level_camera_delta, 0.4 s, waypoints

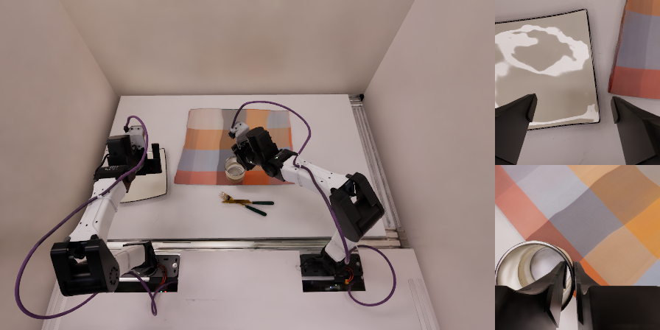R -32 830 515, -60 59 54, 66 -1 75, 6. L -362 820 486, -4 69 73, 100 0 6, 82. Camera 966, 0 86 51, 100 1 0

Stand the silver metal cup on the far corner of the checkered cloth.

R580500620501527503494 L502502496501499502460
